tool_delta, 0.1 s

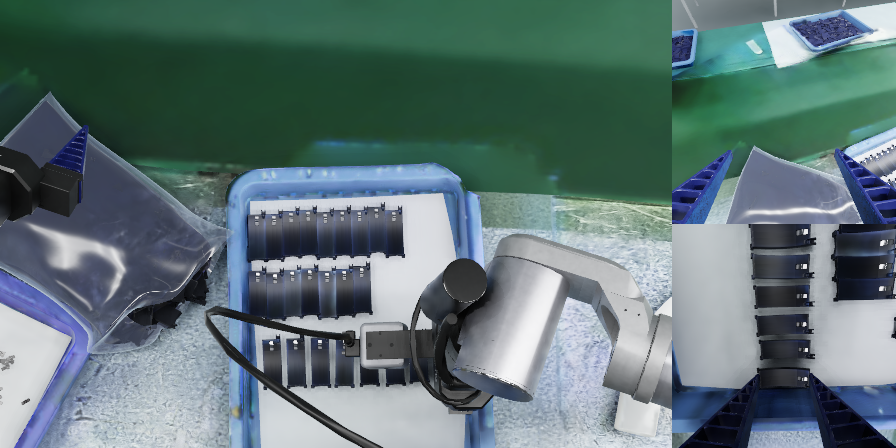R 113 1125 143, -17 98 -1, -3 0 100, 51. L -270 891 324, 28 55 79, 94 -1 -33, 103. Camera 1156, 0 97 25, 100 0 0

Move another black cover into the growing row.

R508529490500500500494
